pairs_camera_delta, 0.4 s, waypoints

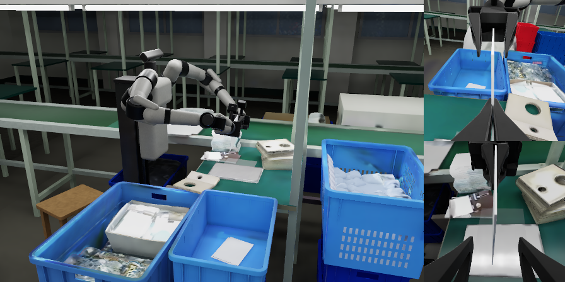R 94 -49 1728, 21 10 97, 96 17 -22, 45. L 121 -73 1844, -26 37 -89, -96 -18 21, 2. Camera 812, 0 -94 -34

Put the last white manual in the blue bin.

R: position x=+3 y=+3 z=+10 rotation rx=-0.6 ry=-0.1 rz=-0.1 grip=-1 | L: position x=-2 y=-2 z=-10 rotation rx=+0.1 ry=+0.6 rz=-0.7 grip=-2
